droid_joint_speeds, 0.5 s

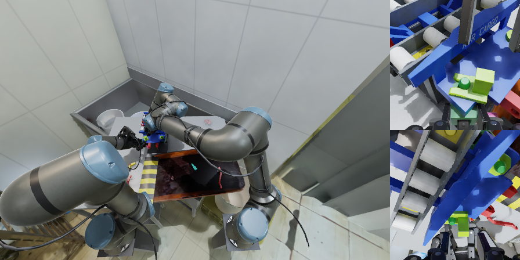R joints -45 -119 -80 -61 121 106, 502 203 209, -27 44 -86, -85 -52 0, 34. L joints -57 -89 -143 -25 47 72, 488 245 126, 51 -50 -70, -70 -71 0, 31. Camera -92 -51 951, 63 -4 -77, -4 -100 2

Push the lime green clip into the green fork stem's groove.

[-0.01, 0.00, 0.01, -0.02, 0.00, -0.01, 0.61, 0.00, 0.00, 0.00, 0.00, 0.00, 0.00, 0.94]
